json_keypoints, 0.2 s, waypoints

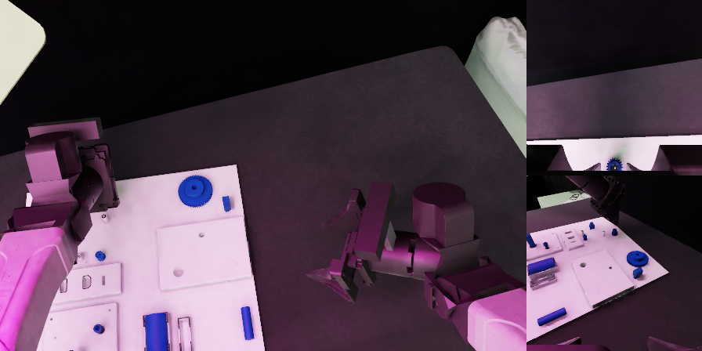R 335 -159 108, 56 72 -42, 79 -61 0, 73. L 566 142 60, 72 -14 -68, -19 -98 0, 28. Camera 158 -2 769, 44 -15 -89, -32 -95 1
{"right": {"points": [268.2, -245.0, 157.8, 298.0, -130.2, 107.7, 371.9, -187.2, 108.1]}, "left": {"points": [480.2, 159.2, 142.2, 561.5, 118.4, 60.3, 570.8, 165.5, 60.2]}}

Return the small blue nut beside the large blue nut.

{"right": {"points": [268.0, -245.0, 157.9, 297.7, -130.0, 107.8, 372.1, -187.5, 108.1]}, "left": {"points": [483.7, 157.3, 116.0, 561.9, 115.8, 31.3, 571.5, 164.1, 30.8]}}
